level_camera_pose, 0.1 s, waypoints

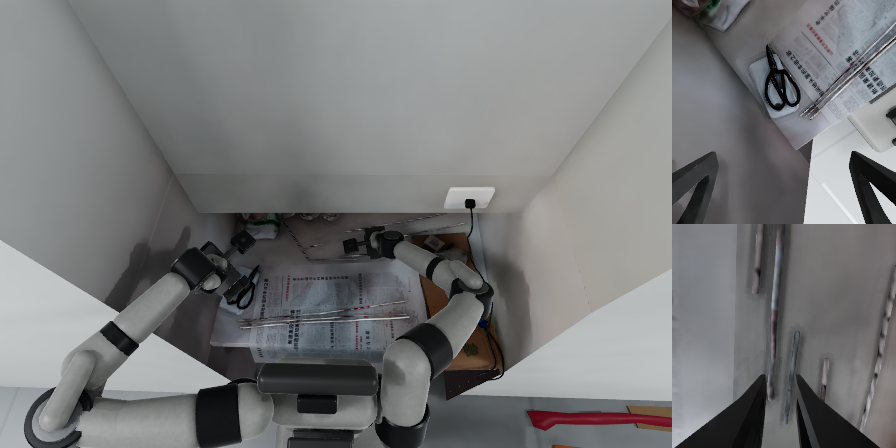R 101 1198 587, -11 97 20, -17 -21 96, 20. L -283 896 377, 1 95 31, 73 21 -66, 89. Camera 1241, -2 87 50, 100 2 0
R525800397489597520483479596020 L429724344501595531573521434089

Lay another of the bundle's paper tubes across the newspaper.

R540799406493598520482479596020
